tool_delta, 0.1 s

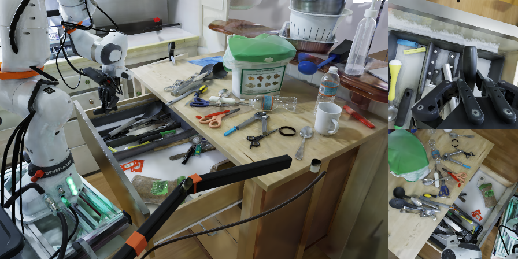R -395 641 1176, -28 95 -15, -69 -9 72, 25. Camera 594, 0 54 84, 100 0 0

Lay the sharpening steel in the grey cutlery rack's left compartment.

R474531528493493511476
